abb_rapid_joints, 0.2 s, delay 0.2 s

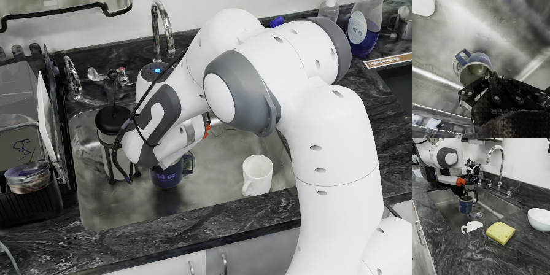R joints 16 28 4 -126 -2 162 -10, 549 210 -30, 12 7 -99, -50 87 0, 8. Camera -284 312 1001, 64 -19 -75, -27 -96 1
MoveAbsJ [16.1,27.8,4.2,-126.3,-1.9,162.2,-9.7], vmax, fine, tool0;
g_MoveTo 8.2;

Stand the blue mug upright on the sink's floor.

MoveAbsJ [25.3,23.7,1.9,-133.9,-3.7,166.3,-0.4], vmax, fine, tool0;
g_MoveTo 0.4;
